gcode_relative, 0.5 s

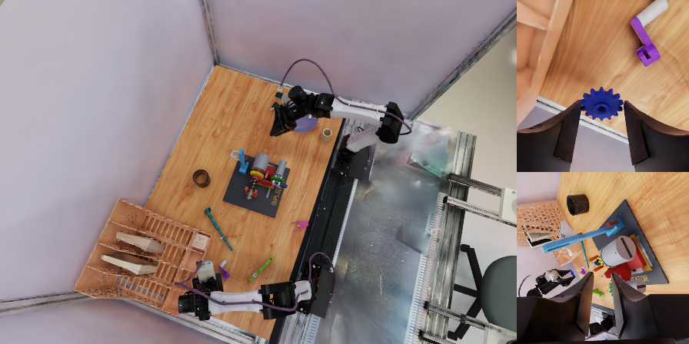R 333 -221 201, 69 39 -61, -42 -46 -78, 25. L 357 446 68, 18 -26 -95, -85 -52 -2, 52. Camera 214 303 1349, 10 -28 -95, -94 -34 0

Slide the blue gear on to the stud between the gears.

T1 G91 G1 X2.9 Y59.9 Z9.3 A-2.9 B-1.9 C8.3 S25.1
T2 G91 G1 X11.2 Y-54.9 Z20.8 A-3.5 B-4.7 C-5.9 S10.8
